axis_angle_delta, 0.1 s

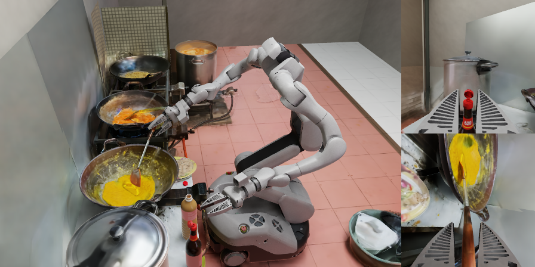R 623 -94 279, 81 28 -52, 46 25 85, 57. L 403 573 319, 87 50 0, 50 -87 0, 39. Camera 534 1568 1382, -9 -82 -56, -99 11 0

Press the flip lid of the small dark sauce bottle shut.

right position: -2.4 -0.6 0.9; rotation: 0.03 0.72 -0.69 1.0; gripper: 5.7
left position: 2.4 1.2 0.3; rotation: 0.01 -0.71 0.70 0.2; gripper: 0.0
